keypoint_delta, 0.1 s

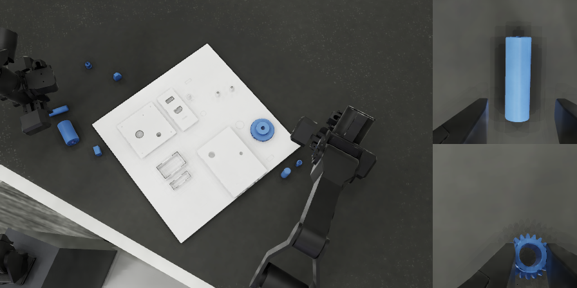R 275 850 264, 26 85 45, 85 1 -52, 11. L -430 843 360, 16 98 7, 36 0 -93, 30. Camera 897, -1 96 29, 100 1 0

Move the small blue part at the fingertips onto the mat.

R541508478518500493505500494 L500500500500500500500500500
